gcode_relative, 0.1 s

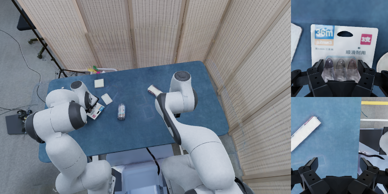R 324 -241 296, -3 -2 -100, -100 -5 3, 85. L 512 330 37, 0 0 -100, -83 55 0, 66. Camera -83 -47 1224, 48 -3 -88, -9 -100 -1

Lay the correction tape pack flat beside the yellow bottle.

T2 G91 G1 X-0.1 Y-0.1 Z-2.3 A0.0 B0.0 C0.0 S26.7
